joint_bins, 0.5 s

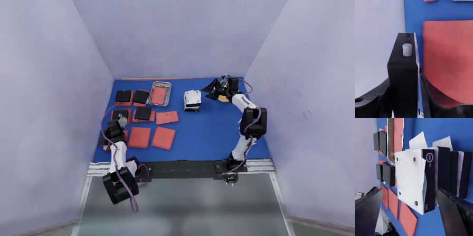R joints 0 109 79 -4 -46 44, 481 -172 171, 58 71 -40, 1 -50 -87, 71. L joints 21 53 24 -10 -23 48, 211 482 104, 51 62 -59, -4 -68 -74, 32. Camera -140 45 955, 47 -1 -88, -4 -100 0

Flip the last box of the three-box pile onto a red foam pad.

128 128 126 130 128 128 212 128 128 128 128 128 128 46
